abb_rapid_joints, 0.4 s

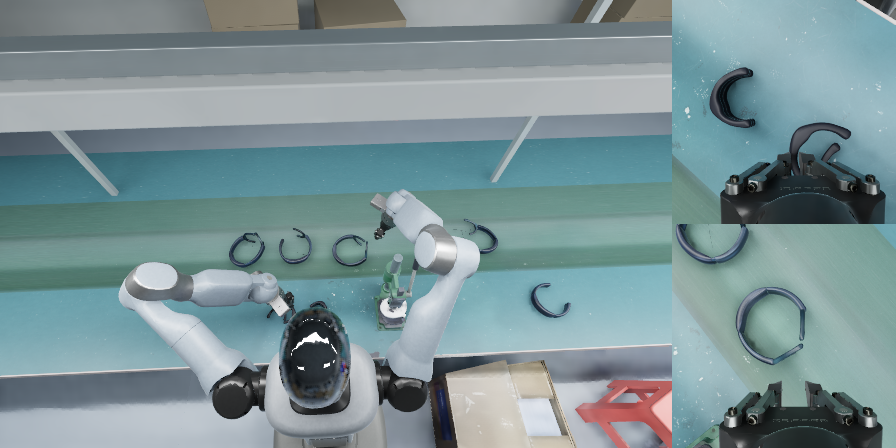R joints -99 -73 37 86 108 -26 -37, 567 -235 241, 18 13 -98, 78 -62 6, 25. L joints 117 49 -60 -125 -15 11 33, 337 134 71, 9 -20 -98, -59 78 -21, 10. Camera -99 -34 1360, 55 -2 -84, -4 -100 0
T_ROB_R: MoveAbsJ [-98.8,-73.5,36.9,85.8,108.2,-25.6,-37.2], vmax, fine, tool0;
T_ROB_R: g_MoveTo 24.9;
T_ROB_L: MoveAbsJ [117.2,48.7,-60.3,-124.6,-14.7,11.3,32.7], vmax, fine, tool0;
T_ROB_L: g_MoveTo 10.2;

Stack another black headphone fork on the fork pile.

T_ROB_R: g_MoveTo 26.1;
T_ROB_L: MoveAbsJ [121.6,44.3,-65.4,-124.9,-24.0,18.6,30.5], vmax, fine, tool0;
T_ROB_L: g_MoveTo 0.0;
